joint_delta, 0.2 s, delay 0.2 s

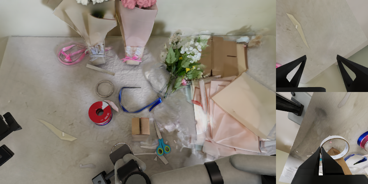R joints -62 29 -95 -129 -16 63 -60, 252 14 87, -1 -1 -100, 85 53 -1, 4. L joints -55 82 -64 -89 -31 -45 -51, 352 420 136, 0 1 -100, -67 75 1, 88. Camera 265 -4 764, 35 -4 -93, -3 -100 3

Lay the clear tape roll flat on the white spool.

R494344621729509401394496 L500500500500500500500501
